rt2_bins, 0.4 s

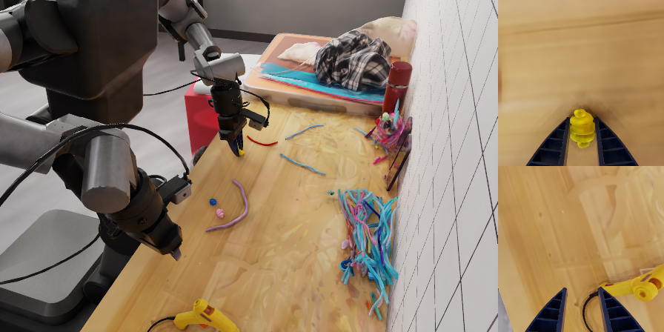R 280 -307 162, 10 32 -94, 95 -31 0, 29. L 226 267 14, 17 -1 -99, -6 -100 0, 22. Camera 614 -822 831, -24 76 -61, 95 30 -1

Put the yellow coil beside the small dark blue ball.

0 128 128 128 128 128 128 184 128 128 132 128 128 128 218
